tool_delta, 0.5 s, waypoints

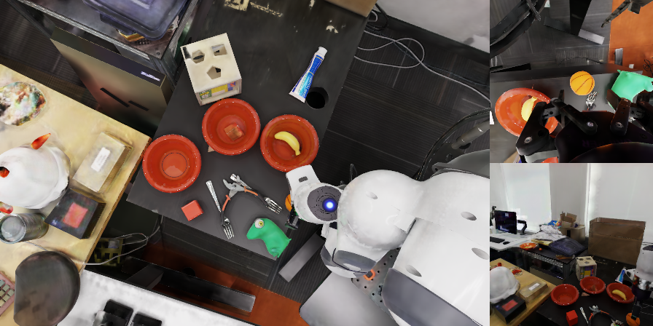R 158 1055 -2, 1 100 0, -45 0 -89, 87. Camera 1144, 1 99 11, 100 -1 0

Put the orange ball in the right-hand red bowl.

R492500535500500500501
